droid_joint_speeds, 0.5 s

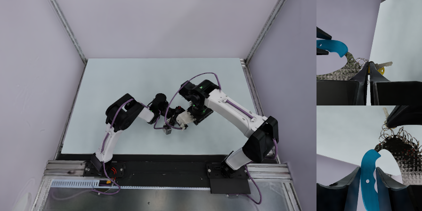R joints 40 89 82 -84 11 -85, 239 -188 182, 11 -17 -98, 81 59 -1, 27. L joints -42 130 61 60 75 84, 252 -134 97, -47 -88 -4, -19 14 -97, 2. Camera -171 14 939, 51 2 -86, 2 -100 -2

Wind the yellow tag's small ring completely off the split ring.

[0.00, 0.00, -0.01, 0.01, 0.00, 0.00, 1.00, 0.00, 0.01, -0.01, 0.06, -0.01, -0.03, 1.00]
